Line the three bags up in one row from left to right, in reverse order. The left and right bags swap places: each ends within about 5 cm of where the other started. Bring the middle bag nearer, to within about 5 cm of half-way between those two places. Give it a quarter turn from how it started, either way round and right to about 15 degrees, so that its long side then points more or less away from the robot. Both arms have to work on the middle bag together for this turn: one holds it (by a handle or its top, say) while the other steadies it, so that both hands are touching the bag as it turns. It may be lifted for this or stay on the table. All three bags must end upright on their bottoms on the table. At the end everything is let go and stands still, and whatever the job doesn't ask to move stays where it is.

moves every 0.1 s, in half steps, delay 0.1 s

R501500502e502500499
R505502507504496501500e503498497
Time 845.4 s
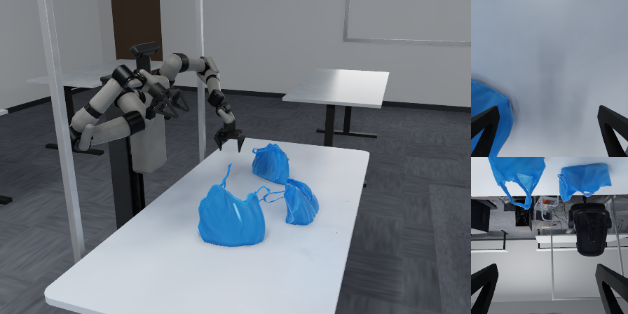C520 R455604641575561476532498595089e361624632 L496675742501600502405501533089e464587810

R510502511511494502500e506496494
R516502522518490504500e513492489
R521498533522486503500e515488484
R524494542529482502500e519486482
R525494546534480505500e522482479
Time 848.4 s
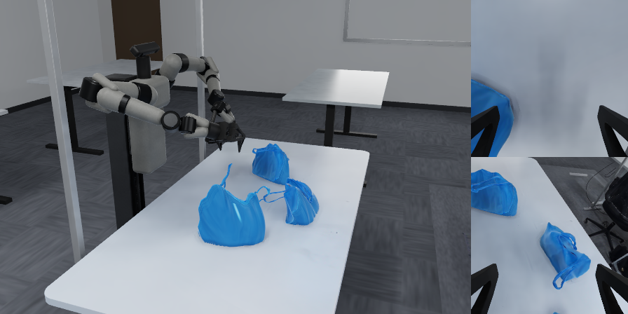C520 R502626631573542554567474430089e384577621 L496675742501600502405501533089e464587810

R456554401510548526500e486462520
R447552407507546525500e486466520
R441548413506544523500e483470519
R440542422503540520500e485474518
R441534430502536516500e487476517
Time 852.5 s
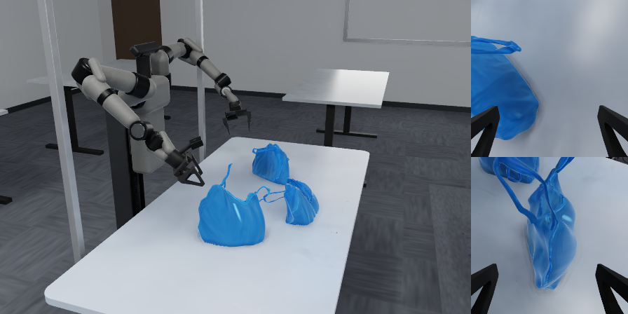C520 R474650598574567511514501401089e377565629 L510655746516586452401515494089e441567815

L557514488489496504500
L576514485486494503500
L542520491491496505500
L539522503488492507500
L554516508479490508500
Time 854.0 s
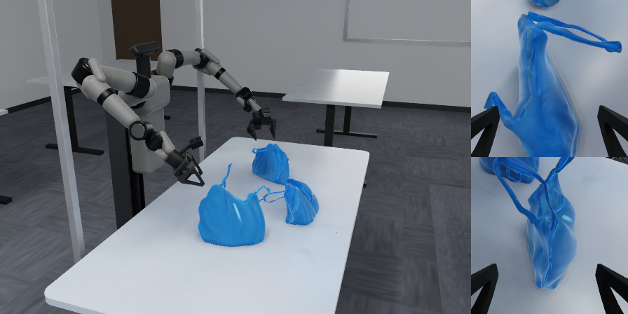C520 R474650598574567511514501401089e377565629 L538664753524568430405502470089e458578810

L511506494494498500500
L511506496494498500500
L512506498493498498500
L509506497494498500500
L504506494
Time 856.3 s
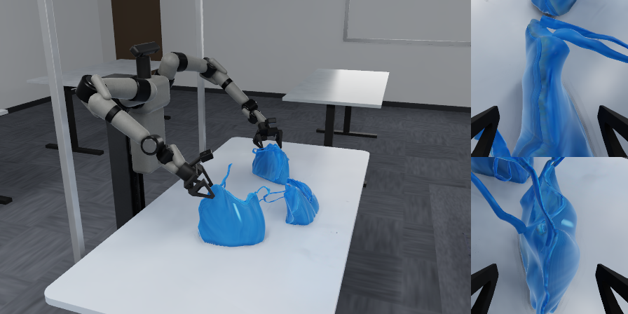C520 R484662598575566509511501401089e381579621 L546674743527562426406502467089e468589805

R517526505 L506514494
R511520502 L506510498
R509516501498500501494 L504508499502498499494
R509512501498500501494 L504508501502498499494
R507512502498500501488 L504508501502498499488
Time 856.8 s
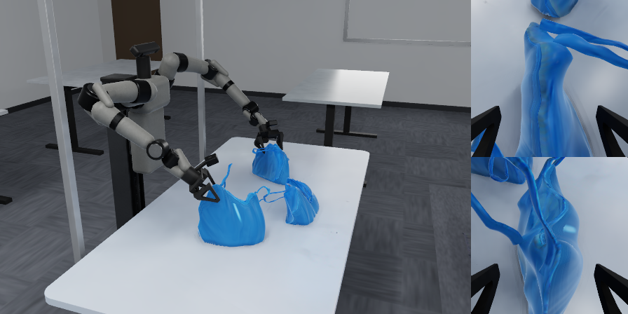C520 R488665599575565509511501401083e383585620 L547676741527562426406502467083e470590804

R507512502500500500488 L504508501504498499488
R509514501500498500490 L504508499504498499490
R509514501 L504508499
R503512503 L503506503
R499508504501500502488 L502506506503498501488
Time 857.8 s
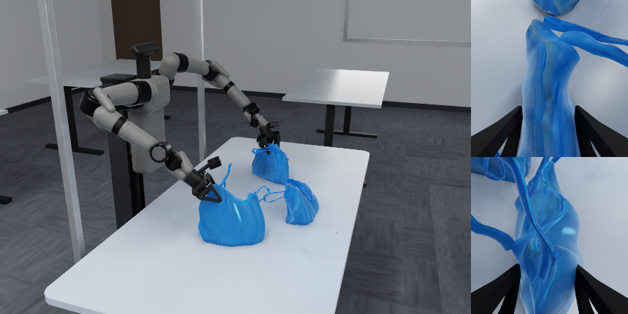C520 R489668599575566509511501401047e384588619 L548677740528563427406503466046e470591803

R501502504500498500488 L501502502500500500488
R499504503500498500488 L500500500500500500488
R499504503500500500488 L500500500500500500488
R497504503501500502488 L500500500500500500494
R498504501501500502488 L500500500500500500494
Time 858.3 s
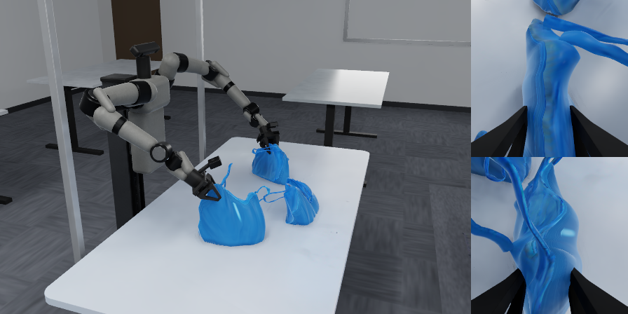C520 R490668599575566509511501401035e384588619 L548677740528563427406503466037e470591803

R498502501500500500488 L500500500500500500494
R498502501500500500494 L500500500500500500504
R498502501500500500494
R497502499500500500494
R500500500500500500504
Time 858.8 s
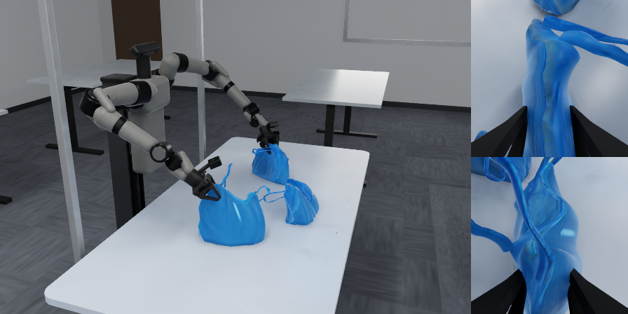C520 R490668599575566509511501401034e383587619 L548677740528563427406503466037e470590803

R500500500
hold
R499480496 L495474493
R497460492 L491448486
R497450486 L483432470499502498500
R501444480 L483434464501502496500
R505446483 L474444458500504500500
R505460490 L482466475
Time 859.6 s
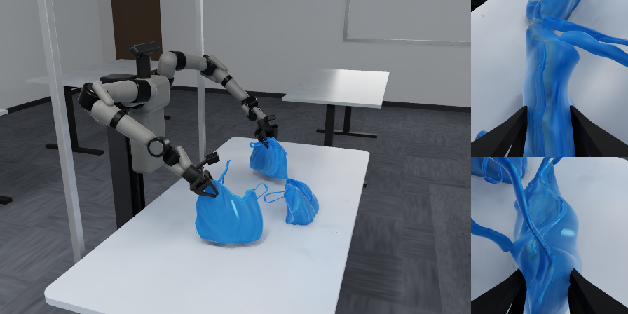C520 R488662596574567508511500401034e383583620 L543666732525563427405502469037e468584804

R503464486 L484470474
R502466482 L476472462502502499500
R501462474 L464464443
R504464482 L480468456
R505468483 L475476456499504498500
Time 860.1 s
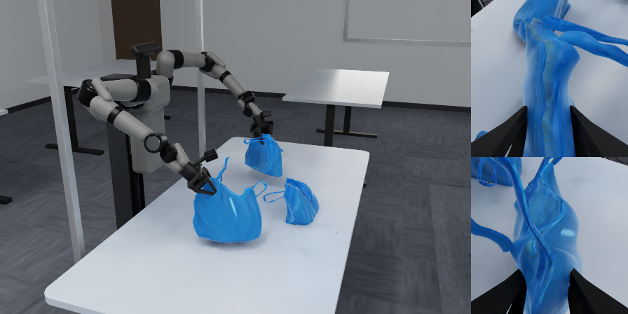C520 R486658590574567507510499401034e382581620 L537659722524563426404503471037e466580803

R502470482 L468482448500504500500
R501468474 L462476435498506501500
R503472484 L473478448497506499500
R503470484 L477482453499504498500
R500468483 L472486446502504499500
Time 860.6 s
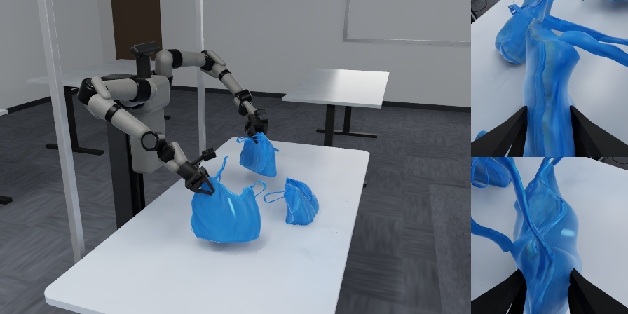C520 R485656585574567508510500401034e382580621 L531655711523563426404503473037e468579801

R499464473 L465482432500506500500
R502470482 L472482446498506501500
R503470484 L478486451500504500500
R500468483 L477488442500504500500e519514482
R497466475 L471482425497506499500e525516476
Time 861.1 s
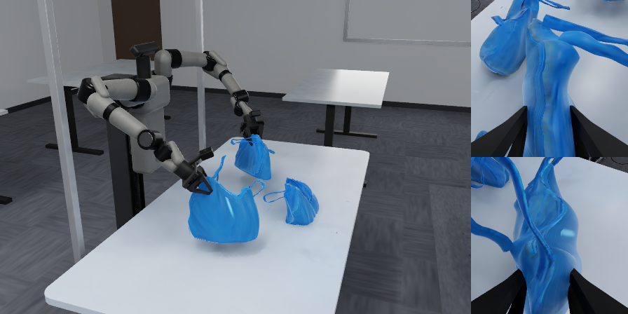C520 R484653580574567508510500401034e382580621 L525654700520564426403503477037e471579797

R501472485 L475484443497506499500
R501472485 L476498451501506502500
R498468482 L477496442
R496466476 L472488423497506499500
R499474485 L480490445
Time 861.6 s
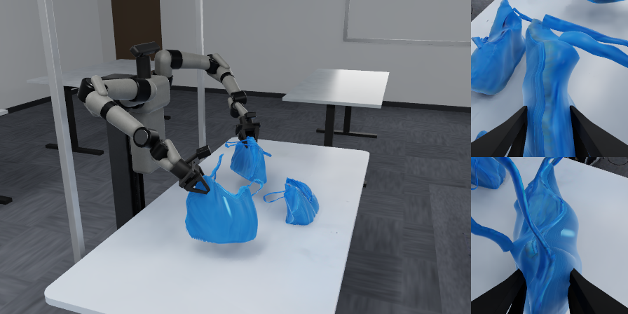C520 R482649573574566508510500400034e382579621 L518651683516563424402504482037e476583790

R499474485 L481496447498504501500
R496472482502498499500 L484500444500502500500
R494470477 L473496425500506500500
R498476488 L475492443498506501500
R498476488 L478496444
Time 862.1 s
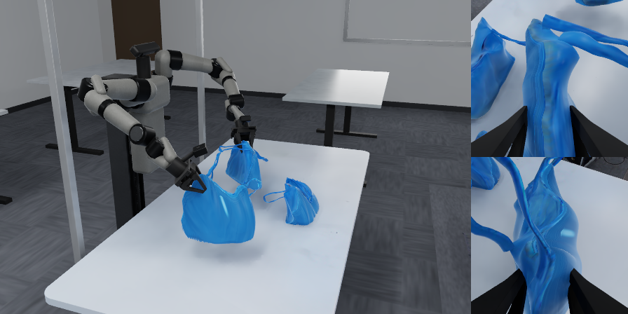C520 R480646567574567506508500400034e382579621 L512651668512563423401503487037e481586780

R496476484503498497500 L485502442500502500500
R493470475 L475502426
R498476490 L475496443e512524464
R499478492 L478500446498504501500e512528462
R497478486 L485508442500504500500
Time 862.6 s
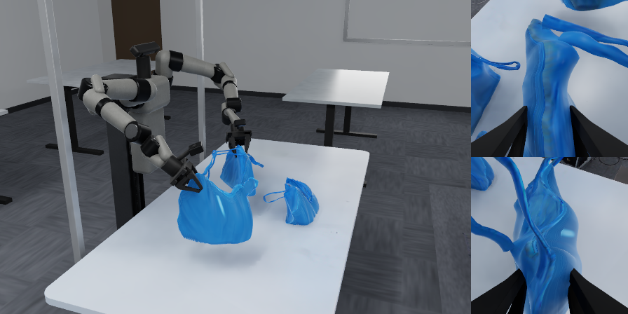C520 R477643563575566506508500400034e383579621 L509652656512563423401503487037e485591769

R492474479502500499500 L480510427
R498478490 L477498442
R500480494 L480502444498504501500
R497476486 L489510440
R491476482503498497500 L484512427498504501500
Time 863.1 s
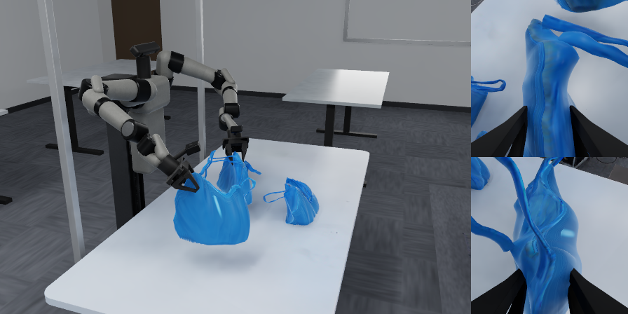C520 R475640557574567504506499400034e383580620 L506656642511564424401503489037e486596757

R497482491 L480504444
R500482494503498497500 L480504444
R499478492 L488512438
R493478486503500497500 L484518427500502500500
R497480491 L478508444
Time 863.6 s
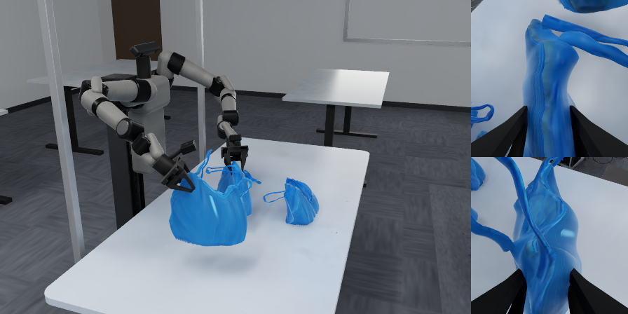C520 R472638552575567503504499400034e383581620 L504660627510564424401504490037e484601743

R498480494 L478508444498506501500
R499476492503498497500 L489520440
R496476489501500497500 L486526433
R497474492503500497500 L474528433497506503500
R499474496504500499500 L478524440494506502500
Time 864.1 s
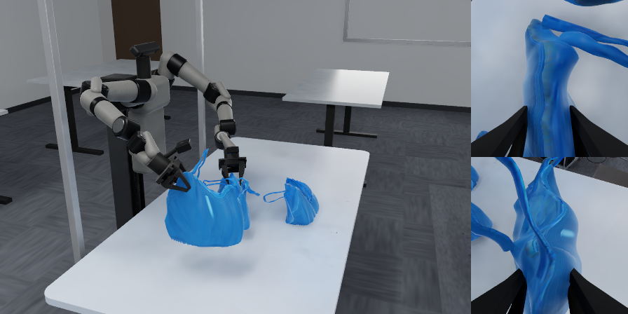C520 R470636548575567501502500400034e384581620 L501666613509564424400504493037e479605729

R501472496 L483524453
R505476502 L489514470
R506478504503498497500 L489510476
R506480506 L495512481
R506476506 L494516483
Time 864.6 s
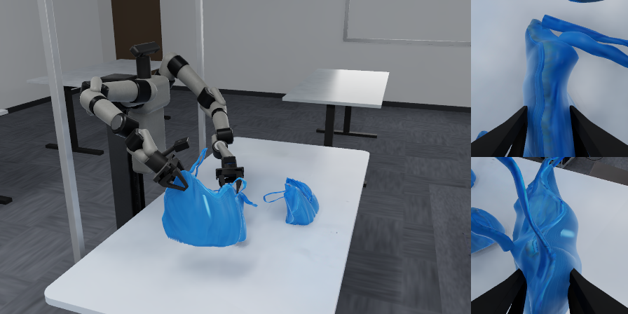C520 R469635547574568500500500400034e384581620 L500672607508564423400504493037e473608721

R508472505502498495500 L493512486
R508472505 L493504486
R508474505 L493502488
R508474505 L495504491
R509474507 L498506494
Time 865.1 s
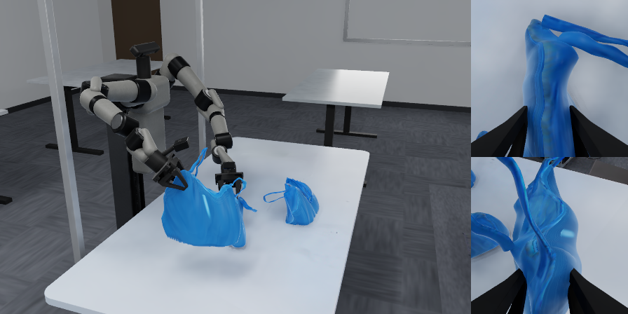C520 R469634547574568500499500400034e384581620 L499676605508564423400504493037e471610718

R509472507501498496500 L498506494
R509472507 L495502493
R506474506 L495498493
R506478504 L496498495
R508480504 L496498495e501510504
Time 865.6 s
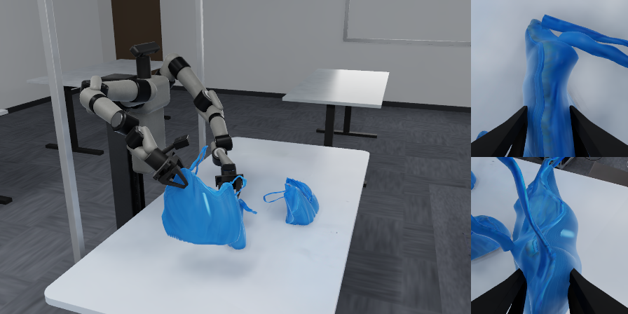C520 R469633547574567499499500400034e383580620 L499677605508563423400504493037e470611717

R508480504 L496498495e501510504
R506482506 L496502499
R506484506
R503490503
R501496502
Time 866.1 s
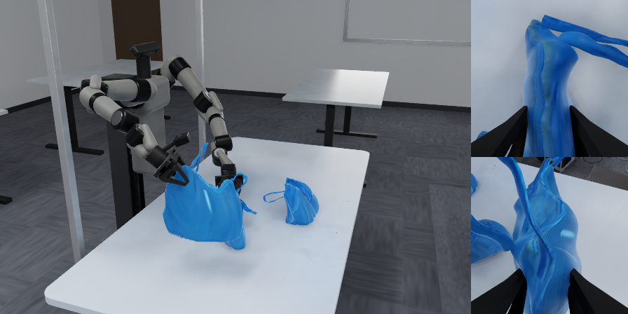C520 R469630547575566499499500400034e383579620 L499677604508563422400504494037e470611717

hold
hold
hold
hold
hold
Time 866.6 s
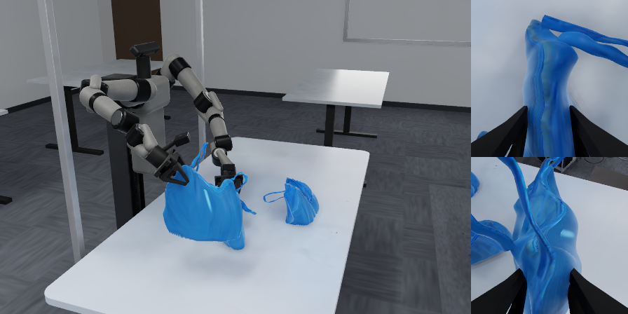C520 R470630547575566500500501400034e383579620 L499677604507563422400504494037e470612717

hold
hold
L500500500500500500530
L500500500500500500530
L500500500500500500520
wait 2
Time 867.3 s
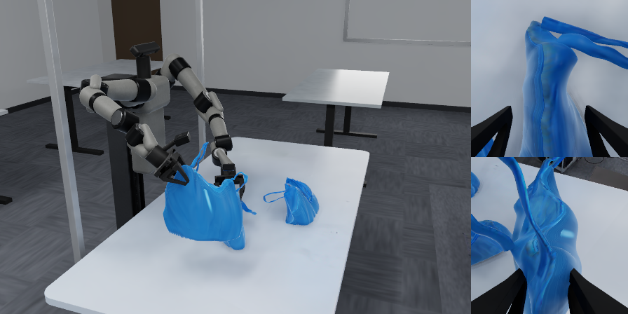C520 R470630547575566500500501400034e383579620 L499677604507562422400504494066e471612718

hold
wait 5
R515484518 L498494511500500500524
R529468534500496500500 L497486522502500499524
R540454545497494499500 L507484536503500497513
R538452539495496498500 L513484542502502495500
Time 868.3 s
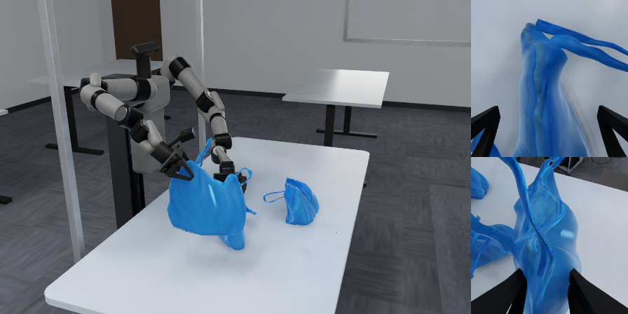C520 R474626554574566505505503400034e383577621 L497674607506562422400503495089e474612722

R538454539495498498500 L514486544
R523470517 L512494532
R522474520496502499500 L511490536505502496500
R528476530496500499500 L509484548506506494500
R542466546495496498500 L517480560505506492500
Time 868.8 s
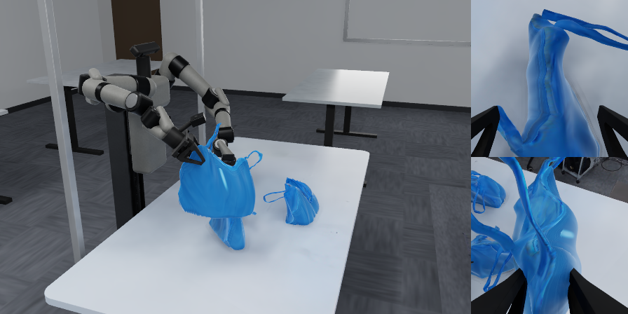C520 R481620564574566509510503401034e382575622 L498670615505563422400504498089e479610731

R530472525495502498500 L520492544504502494500
R526482525495502498500 L520494550506502494500
R531492538497500499500 L516486560506508494500
R540488551497498499500 L523480575507508491500
R527488528 L524488553504504494500
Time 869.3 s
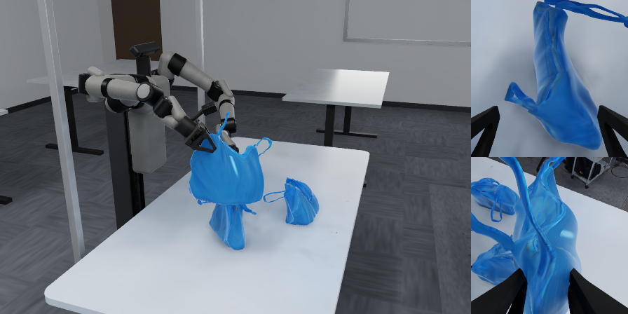C520 R488614576574566513515503401034e382574622 L502666627504565424401510504089e483604742

R524492525497500497500 L521492552504504494500e509484543
R524498532495500498500 L512486557506508494500
R532498548495498498500 L523480570507510491500
R524496530 L527488552505504492500
R522500524497502499500 L524492553506504494500
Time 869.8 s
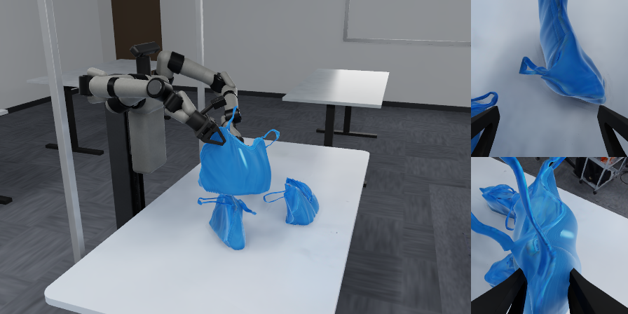C520 R495613587574565517520502402034e383575622 L507662641503569427402515509089e486597754

R525502533497502497500 L514486557504508494500
R531502550497498497500 L522480566505510490500
R520502531 L527486550504504492500
R518506527497502499500 L521490552504504494500
R524506538495500498500 L514486557504508494500
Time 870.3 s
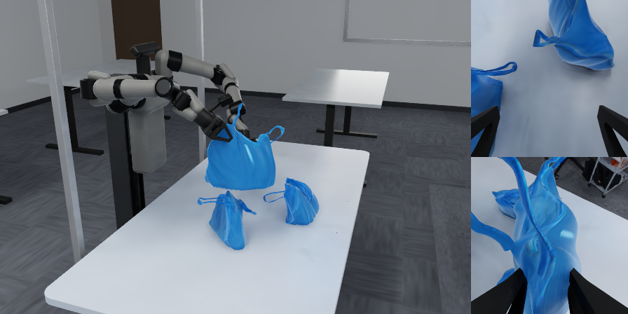C520 R500614597573565519523503403034e384577620 L512659656503571430403519515089e485589766

R531506557497498497500 L523482568507508491500
R521504535 L525486551505502492500e491484539
R521502533497500497500 L522486549504502492500e491486539
R524506542495500498500 L515486554504506494500
R529510562497496497500 L527482569505504492500
